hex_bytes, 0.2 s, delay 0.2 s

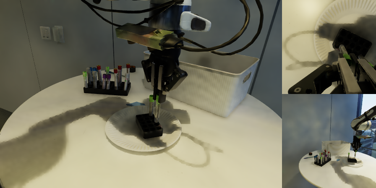R 54 222 447, -4 100 -1, -66 -2 75, 15. Camera 346, 1 44 90, 100 -3 0

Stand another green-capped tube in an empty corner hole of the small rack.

7FE7FF7F5800800800FFF
